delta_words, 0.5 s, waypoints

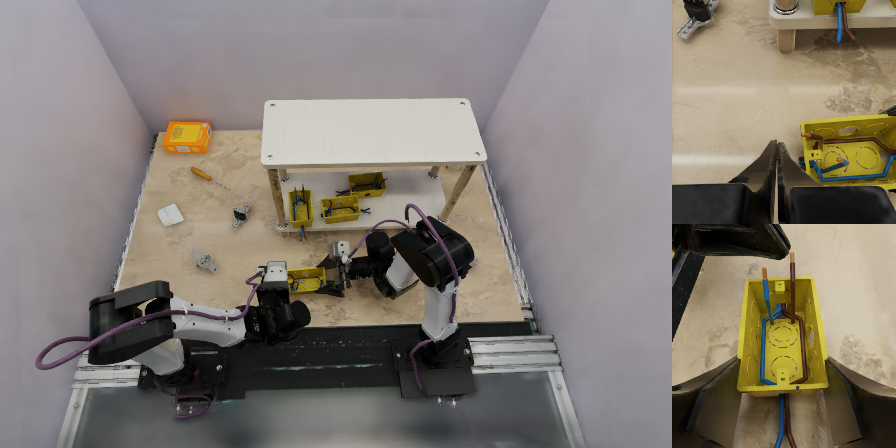R -22 944 375, -98 19 -8, -8 1 100, 61. L -128 916 361, -5 29 95, 100 1 5, 0. Camera 983, 2 87 50, 100 -3 0

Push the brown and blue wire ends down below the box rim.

R right 0 tipaway 0 close 41 L left 9 up 9 away 3 tipaway 4 ccw 3 tipleft 1
